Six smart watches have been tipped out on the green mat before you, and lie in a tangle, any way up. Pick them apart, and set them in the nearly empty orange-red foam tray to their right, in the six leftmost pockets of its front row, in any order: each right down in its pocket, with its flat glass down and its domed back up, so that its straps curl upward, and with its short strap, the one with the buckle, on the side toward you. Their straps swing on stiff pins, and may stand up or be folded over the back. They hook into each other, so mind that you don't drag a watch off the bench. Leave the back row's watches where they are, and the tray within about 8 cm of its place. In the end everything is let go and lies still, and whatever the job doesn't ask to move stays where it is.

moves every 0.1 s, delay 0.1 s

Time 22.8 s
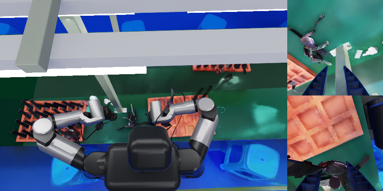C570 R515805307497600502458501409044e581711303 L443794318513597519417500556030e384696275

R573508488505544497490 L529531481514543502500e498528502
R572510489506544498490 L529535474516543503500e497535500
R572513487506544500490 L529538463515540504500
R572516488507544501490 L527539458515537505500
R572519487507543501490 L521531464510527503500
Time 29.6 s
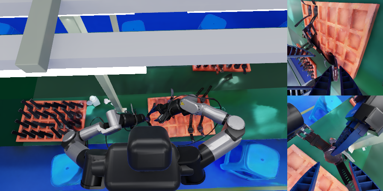C570 R510787312430570485440455567056e607713281 L504792310569570519431571485014e398752267

R484517495
R486513496
R491509498
R494506498
R497504500500500501460
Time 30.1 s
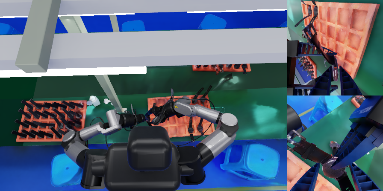C570 R504793310431570484440457567056e604718285 L504792310569570519431571485014e398752267

R499502500500500501460
R499501501499501500460
R499501501500501500460
R499500501500500500460
R500500500
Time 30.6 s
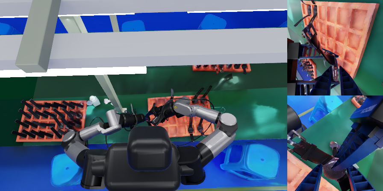C570 R504794310430570483440457568044e603718285 L503792310568571519431571485014e398752267

hold
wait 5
L500500500500500500516
L500499500500500500516
L499500500500500500513
L497502502
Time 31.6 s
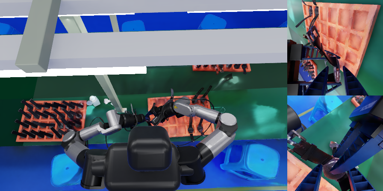C570 R504794310430570483440456568044e603718285 L504792310569570519432572485028e397752267

L492497501
L488491499
R509501498501500497490 L478485498504501502500
R519503496502499494490 L469482498507503503500
R538507493504498488490 L461496503518509506505
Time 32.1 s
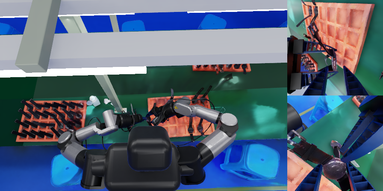C570 R506794309432572484439458567044e604716284 L498787309568570520430571488029e392747264

R553511490506498483490 L457511508527515510505
R561514488506498481490 L453531508530516514507
R562517487506497481490 L454542509531517515505
R562521487506497480490e512489481 L458551506527516516500
R561524486505497481490e511495482 L461552506524514515500e498504477
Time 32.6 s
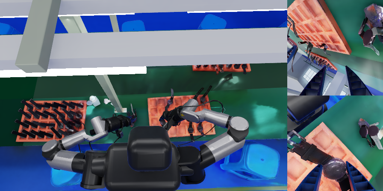C570 R534801305458590491426472561044e611706277 L477797314563568538423547543037e380736251

R558527486504497482490 L473540503516509511500e501508484
R559530486504498481490 L482529501509504507500
R555531485503498483490 L494512501505503503500
R551532485503498484490 L497506500
R538525488502499488490
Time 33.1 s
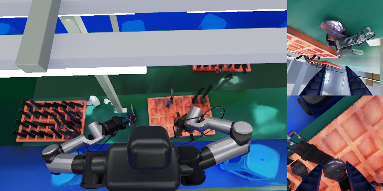C570 R566817300493600500416495555044e614706270 L467812315558568545424525561037e380737246

R524518489500499492490
R511509495500499496490
R503503497
hold
hold
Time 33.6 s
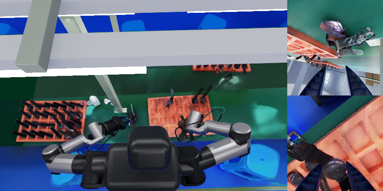C570 R572821297500600500416500554044e615708269 L467812316558568545424524561037e380738246

R500505499 L502505502
R499508499501499500490 L505511504499500501500
R499515499501498500490 L508519506
R499520498501497500490 L510524508499501502500
R499519498 L510522508
R499516497500499500490 L510517509
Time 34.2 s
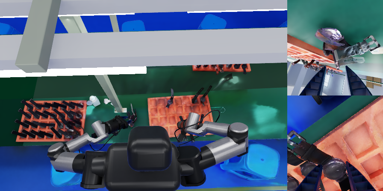C570 R572827297500600502414499551044e614712270 L471820318557569544424524561037e384744249

R500511499 L507511506
R500507498 L505507504
R500504499 L502503502500500500463
R500502499 L500501501500500500463
R500501499500500500514 L500500501500500500477
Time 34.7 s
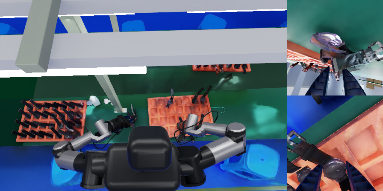C570 R572831297500600502414499550044e613715271 L474825320557569544424524561021e387748251

R500501500500500500513 L499501500500500500483
R500500500500500500512 L499501500500500500483
L500501500500500501483
R500494500 L500497500
R500489500 L499493500
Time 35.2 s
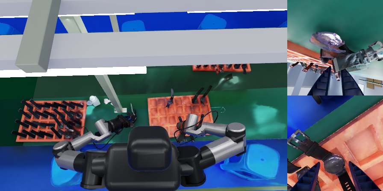C570 R571831296500600502414499550056e614713270 L474824320557570543424524561018e387747251

R501472509 L499482500
R500458516 L499475500
R500447529 L500467501
R500443534 L500463501
R500455531 L500469502
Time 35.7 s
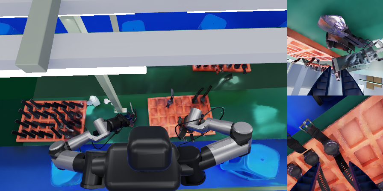C570 R571814302500600500414500551056e615705270 L473814320557570543424524561018e384743251

R500468523e501490498 L500477502
R500485511e501498498 L499489501
R501495505 L500496501
hold
hold
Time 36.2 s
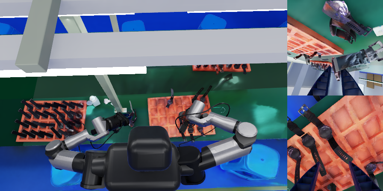C570 R571803309500600502414499550056e614700271 L473806320557570544424524561018e382738252

hold
R492494501498506503500 L504496495504506501490
R483488502495512505500 L508493489508512503490
R465476510490522509500 L516488479516523506490
R451468513486530513500 L523484473523532509490
R443465519483534514500 L526484473527535509490
R441467517479536513500 L527484476529536508490
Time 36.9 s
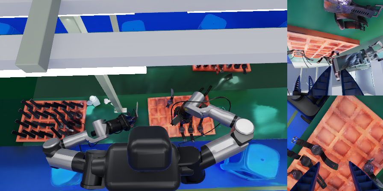C570 R552791310479596483445503583056e609703279 L482800310567563538458490590018e380733256

R440472517476535510500 L526486482530536508490
R440476515474533508500 L526486489532536507490
R442482514472531507500 L525488498534534505490
R445486513472528505500 L525491503536533504490
R460492510479520503500 L525493508535530503490
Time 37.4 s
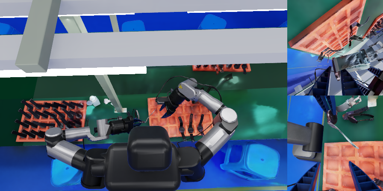C570 R525780316451579463494539592056e598710292 L494794305580554527514440579018e382726268

R473496506485512502500 L525493512534528502490
R488499502492506501500e490496508 L518495511525521501490
R496500501e496489504 L511498509517514501490
R502501502 L505500505509506501490
L502500501
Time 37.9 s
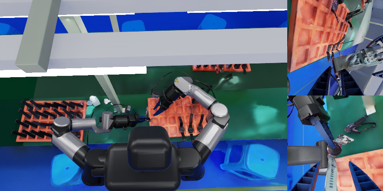C570 R516779318443570458507556583056e591712298 L503792310587546518538414533018e389723280

hold
hold
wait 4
R496504497500499498500
R492509495500498496500
R484517490499495494500
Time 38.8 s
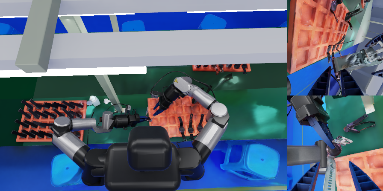C570 R515780318444571458508555583056e589711299 L503792310587546518538414533018e389724281

R478523487499494492500
R478522487499495493500e475500513
R482520488499496494500e479498510
R490517491500498496500
R492514491
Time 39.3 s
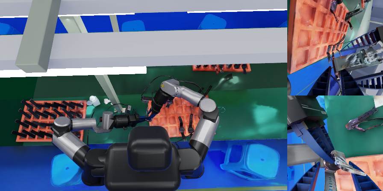C570 R505790313456576453508556583056e579713304 L503792310587546518538414533018e389724281

R496510493
R497507493
R499504497500500500460
R499502498500500500460
R501502499500500500460
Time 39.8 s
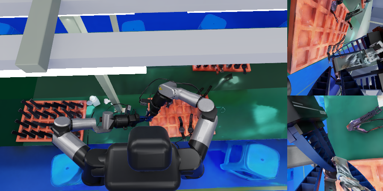C570 R503793310456576453508555583044e578714304 L503792310587546518539414533018e389724281

R501502499500500500460e498494502
R501502499500500500460e498494502
L501498500
hold
hold
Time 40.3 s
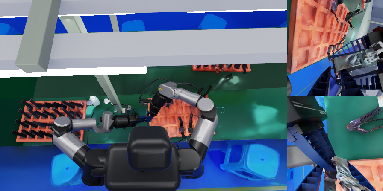C570 R503793310456576453507555583044e578713305 L503792310587546518539414533017e389724281

hold
hold
hold
hold
R500501500 L500499500500500500516
L500500500500500500516
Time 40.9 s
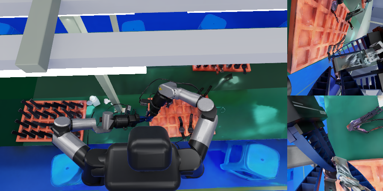C570 R503793310456576453507555583044e578713305 L503792310587546518539414533019e389724280

L500500500500500500513
R498498501 L497504501
R498498501 L490501500
R499498500 L484497498
R504500498504495502490 L476492494495497502500
